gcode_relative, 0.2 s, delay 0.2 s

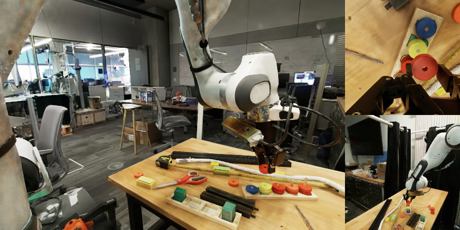R 629 -76 103, 22 -4 -98, 44 89 6, 36. Camera 58 -301 387, 64 74 -20, 76 -65 -2

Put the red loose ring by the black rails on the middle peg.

G91 G1 X4.0 Y-6.8 Z-4.4 A0.0 B-0.4 C-0.4 S0.0
